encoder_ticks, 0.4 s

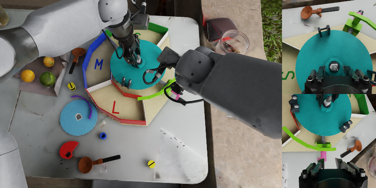R joints -86 -76 50 117 121 -32 -5, 459 -144 159, 32 -1 -95, 80 -54 28, 28. L joints 127 77 -80 -67 -63 23 61, 567 1 104, -4 -25 -97, -99 12 1, 46. Camera 122 -27 896, 37 1 -93, 4 -100 0
1074,1179,2612,3376,3424,1679,1989,28,3491,2920,1132,1282,1330,2313,2738,46

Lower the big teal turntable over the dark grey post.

1074,1179,2612,3376,3424,1679,1989,27,3494,2916,1126,1281,1335,2315,2738,6
